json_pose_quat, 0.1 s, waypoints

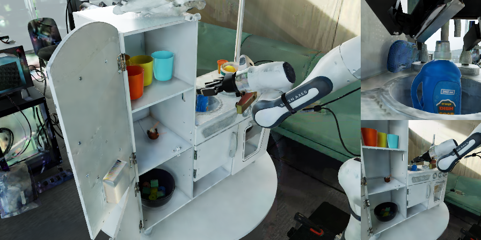R 670 17 66, 88 24 -40, 27 -96 0, 63. Camera -59 755 589, 64 -54 -54, -65 -76 0
{"arm": {"position": [0.670, 0.017, 0.066], "rotation": [0.073, -0.830, -0.114, -0.542], "gripper": 0.063}}

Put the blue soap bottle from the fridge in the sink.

{"arm": {"position": [0.631, 0.005, 0.101], "rotation": [0.074, -0.831, -0.114, -0.539], "gripper": 0.091}}
